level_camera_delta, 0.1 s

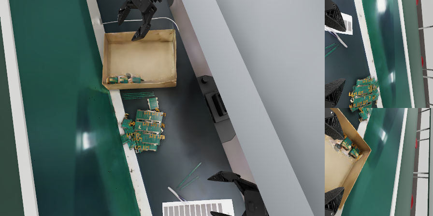R -159 569 430, -66 54 -53, -62 2 79, 92. L 145 544 -179, -81 58 -3, -3 1 100, 92. Camera 766, 0 98 20, 100 0 0

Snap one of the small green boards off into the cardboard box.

R491498479491502499500
